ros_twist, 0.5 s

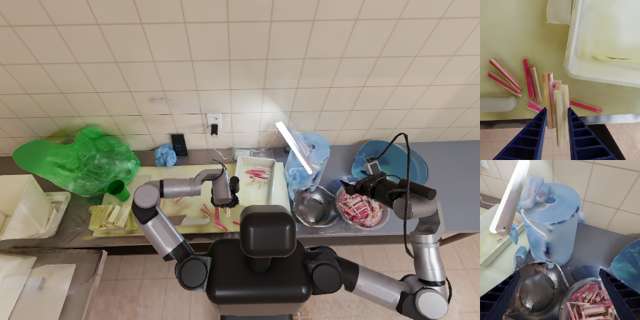R 341 -413 328, 76 31 -58, 38 -92 0, 103. L 307 118 127, 14 -1 -99, -5 -100 0, 28. Camera -128 36 1230, 53 1 -85, -3 -100 -3

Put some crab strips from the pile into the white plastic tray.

right_twist: {linear: {x: 0.000, y: 0.000, z: 0.000}, angular: {x: 0.00, y: 0.00, z: 0.00}}
right_gripper: {position: 0.103}
left_twist: {linear: {x: 0.050, y: -0.052, z: 0.007}, angular: {x: -0.06, y: -0.01, z: 0.19}}
left_gripper: {position: 0.026}
